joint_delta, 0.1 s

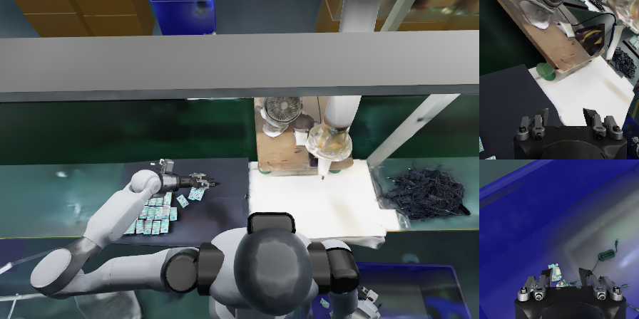R joints -89 72 69 28 12 -2 -25, -121 -603 329, 17 -29 -94, -61 -78 13, 43. L joints 134 -4 -88 -119 -91 38 31, 360 163 943, 22 -81 -55, -61 -55 57, 56. Camera -37 57 1927, 45 0 -89, -2 -100 -1

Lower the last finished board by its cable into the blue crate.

R500500500500500500500501
